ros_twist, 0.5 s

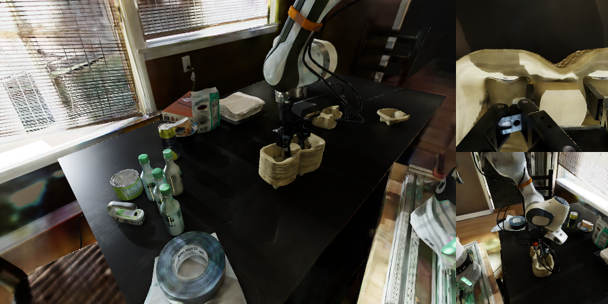R 390 -92 106, -24 9 -97, 39 92 -1, 56. Camera 199 506 540, 50 -64 -58, -80 -59 -4

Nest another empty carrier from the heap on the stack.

twist: {linear: {x: -0.001, y: 0.000, z: -0.001}, angular: {x: 0.00, y: 0.00, z: 0.00}}
gripper: {position: 0.074}
